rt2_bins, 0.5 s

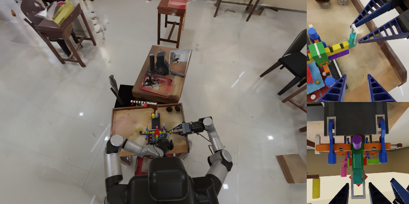R 425 -142 184, 3 88 -48, -100 3 0, 29. L 356 -100 193, 62 -44 -66, -44 -88 17, 32. Camera 51 19 1338, 50 -1 -87, -4 -100 -2

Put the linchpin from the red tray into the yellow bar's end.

0 127 103 142 127 128 129 187 128 128 128 128 128 128 175
